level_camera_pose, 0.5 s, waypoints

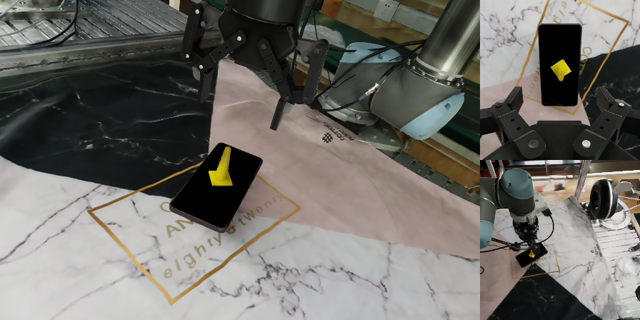R 40 193 341, 0 100 0, -94 0 34, 87. Camera 370, 13 60 79, 98 -22 0
R510548335500600500406500534087

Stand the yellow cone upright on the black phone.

done
